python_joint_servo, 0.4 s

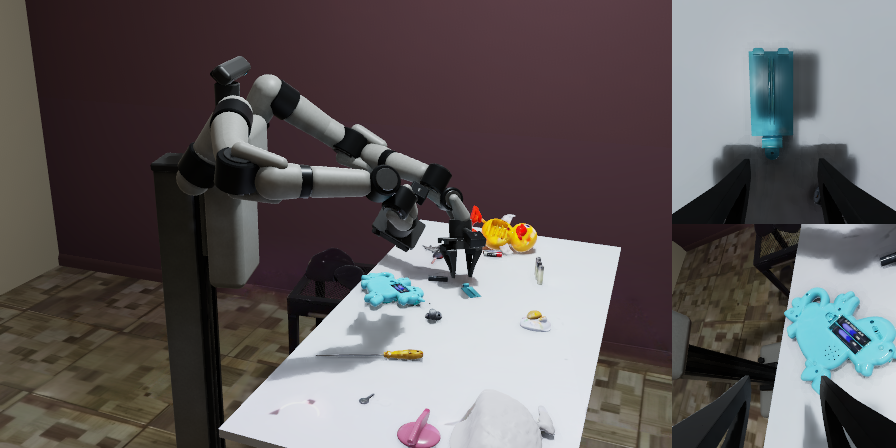R joints -56 65 -49 -104 44 34 -81, 441 -142 187, -30 73 -62, 88 -4 -47, 43. L joints -51 14 -48 -71 1 55 -57, 607 40 34, 8 -29 -95, -92 -40 4, 42. Torso joints 702. Base. Camera 594 -1749 807, -16 93 -34, 99 17 0
right.servo_j([-0.974, 1.134, -0.859, -1.820, 0.769, 0.592, -1.418])
right.gripper.move(0.043)
left.servo_j([-0.897, 0.246, -0.841, -1.231, 0.012, 0.959, -1.001])
left.gripper.move(0.042)
torso.move(0.702)
base.move(0.000, 0.000, 0.000)

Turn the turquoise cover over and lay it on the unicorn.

right.servo_j([-0.974, 1.136, -0.857, -1.820, 0.770, 0.592, -1.421])
right.gripper.move(0.044)
left.servo_j([-0.909, 0.237, -0.836, -1.233, -0.001, 0.959, -0.993])
left.gripper.move(0.044)
